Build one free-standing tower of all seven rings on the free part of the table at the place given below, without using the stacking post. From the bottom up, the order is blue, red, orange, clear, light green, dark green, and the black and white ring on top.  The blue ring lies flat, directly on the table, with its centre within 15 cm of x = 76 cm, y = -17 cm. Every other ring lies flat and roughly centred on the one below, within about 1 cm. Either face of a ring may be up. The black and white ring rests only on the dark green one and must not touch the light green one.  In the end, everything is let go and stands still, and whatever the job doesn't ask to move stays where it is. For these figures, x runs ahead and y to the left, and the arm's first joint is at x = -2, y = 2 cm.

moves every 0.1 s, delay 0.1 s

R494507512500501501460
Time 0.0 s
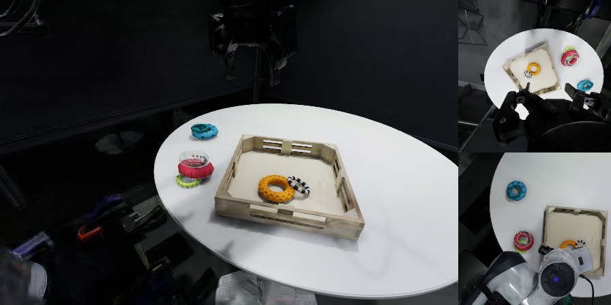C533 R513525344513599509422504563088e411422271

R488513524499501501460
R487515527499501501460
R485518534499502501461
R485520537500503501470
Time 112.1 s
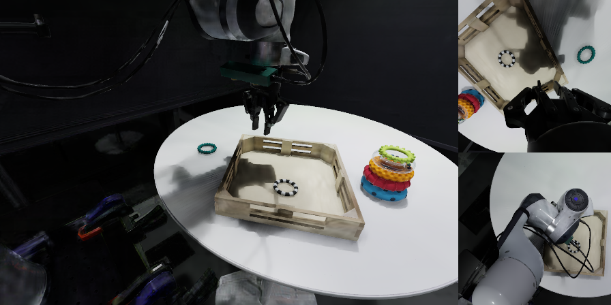C533 R525566383498600501431498572038e452437313

R469503514499502498500
R477501511499502498500
R476501513499502498500
R474502514499502497500
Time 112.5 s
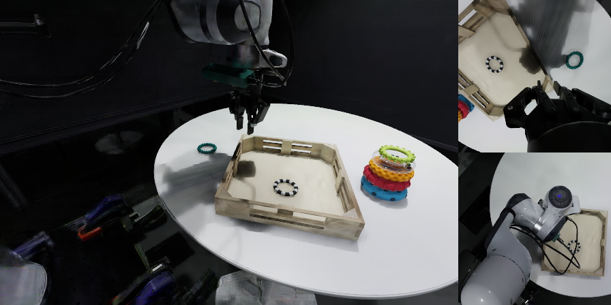C533 R513567387497600501430498572038e448435313

R469503516499501497500
R477502513499501497500
R475502514499501498500
R475502515499502498500
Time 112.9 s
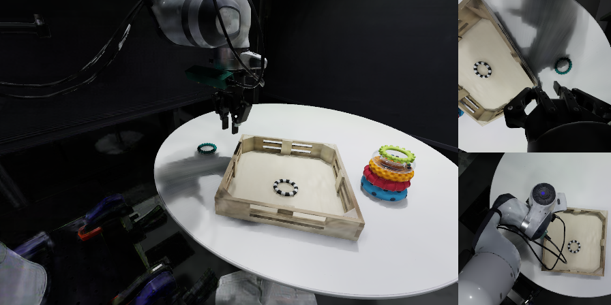C533 R502569392498600501430498572038e444435314

R470503518499502498500
R478502515499502497500
R477505515499502497500
R478508515499502497500
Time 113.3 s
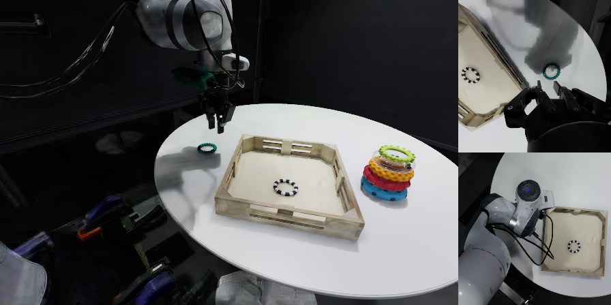C533 R491571396498600500430498572038e441434316

R477511516
R481510515
R489515513
R497518511
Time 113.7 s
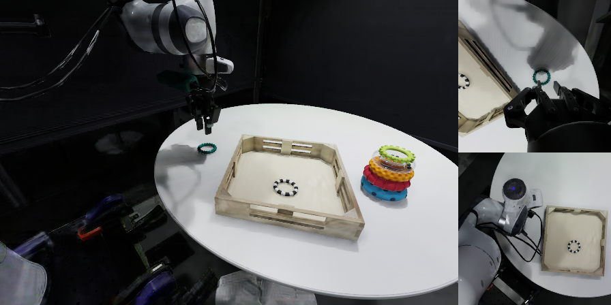C533 R482573399498600500431499572038e439434317

R503520509
R506520509
R507518510
R506515510
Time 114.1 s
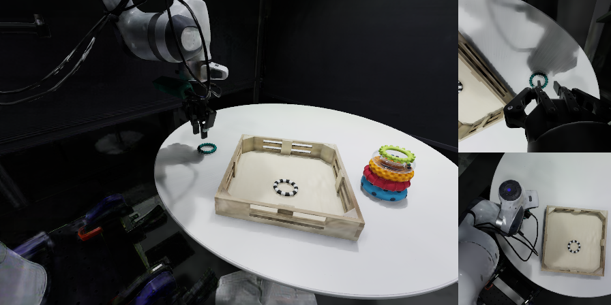C533 R479577400498600500431499572038e439435319

R506514510
R506513511
R506513511
R507511510
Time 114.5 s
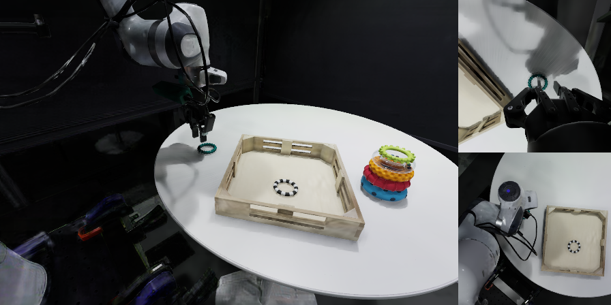C533 R479580400498600500431499572038e440437321

R508508510
R509506510
R510504509
R510504509
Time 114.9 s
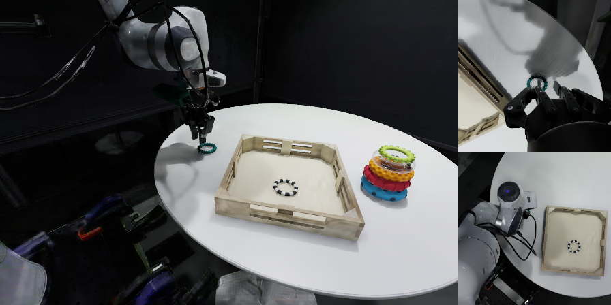C533 R478582400498600500431499572038e440437322

R510504509
R509504509
R508504507
R506503504
